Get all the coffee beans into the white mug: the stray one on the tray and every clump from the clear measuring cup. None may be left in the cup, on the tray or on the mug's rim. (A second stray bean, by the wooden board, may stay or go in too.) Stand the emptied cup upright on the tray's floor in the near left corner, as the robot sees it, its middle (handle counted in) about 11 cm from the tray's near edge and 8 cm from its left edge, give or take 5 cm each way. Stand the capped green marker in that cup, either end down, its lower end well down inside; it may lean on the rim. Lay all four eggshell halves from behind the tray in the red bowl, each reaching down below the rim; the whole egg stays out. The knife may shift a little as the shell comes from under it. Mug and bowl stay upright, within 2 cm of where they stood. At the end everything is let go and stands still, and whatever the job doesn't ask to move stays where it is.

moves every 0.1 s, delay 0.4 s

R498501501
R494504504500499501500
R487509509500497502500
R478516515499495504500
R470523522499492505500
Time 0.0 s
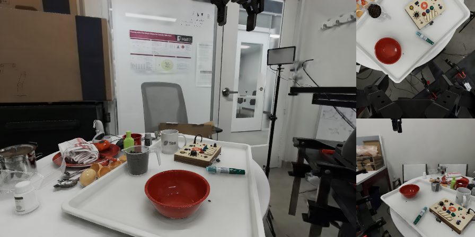C511 R535467368499600502591500542085

R462532528499490507500
R455539533499487509500
R449547537499485510500
R445554541499483512500
R443560543500482513500
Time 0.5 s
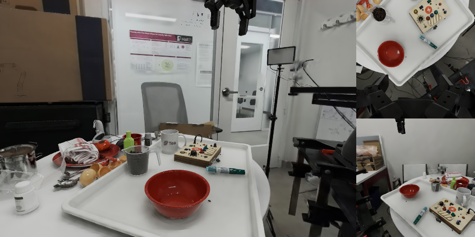C511 R529470373495600502589503546085

R442566544501480514500
R443571543502479515500
R445576541503478516500
R448579538504477516500
R452581535506476517500
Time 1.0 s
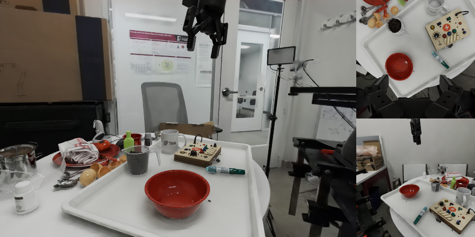C511 R512484385483599500578514561085

R457582530507475517500
R462581525508475518500
R468580520509475518500
R473577514510476518500
R479574508511476517500
